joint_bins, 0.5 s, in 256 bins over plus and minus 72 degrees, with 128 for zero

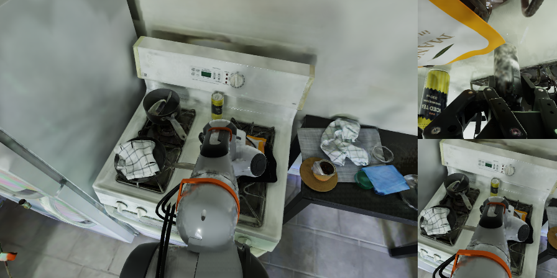R joints 6 16 -4 -120 83 148 -114, 674 98 69, 51 55 -66, -73 69 1, 37. Camera 179 -9 891, 53 11 -84, 21 -98 0

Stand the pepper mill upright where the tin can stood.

128 128 128 128 128 128 128 1
